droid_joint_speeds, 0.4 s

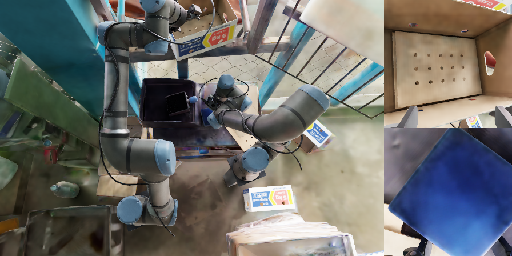R joints -70 -94 -141 -37 96 -99, 359 -282 619, -7 11 -99, 87 49 0, 70. L joints -114 -114 -43 -87 71 -29, 580 -203 1138, 26 -49 -84, -7 -87 49, 87. Camera -101 50 2031, 28 -11 -95, -36 -93 0

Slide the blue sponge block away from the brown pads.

[0.00, 0.05, -0.07, 0.01, 0.11, 0.00, 0.20, 0.00, 0.00, 0.00, 0.00, 0.00, 0.00, 0.00]
